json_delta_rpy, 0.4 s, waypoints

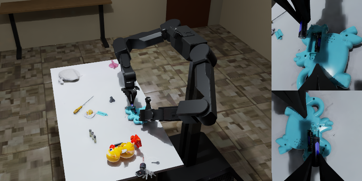R 380 58 80, 2 31 -95, 100 -4 1, 13. L 356 148 38, 27 -79 -55, -94 -10 -32, 0. Camera 857 1492 1202, -27 -78 -56, -94 33 0

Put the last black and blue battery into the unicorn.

{"right": {"position": {"x": -1.2, "y": 2.4, "z": -12.3}, "rotation": {"roll": -0.1, "pitch": 0.1, "yaw": 0.3}, "grip": 0.00}, "left": {"position": {"x": -13.5, "y": 6.7, "z": -23.5}, "rotation": {"roll": 2.0, "pitch": 2.9, "yaw": 0.1}}}
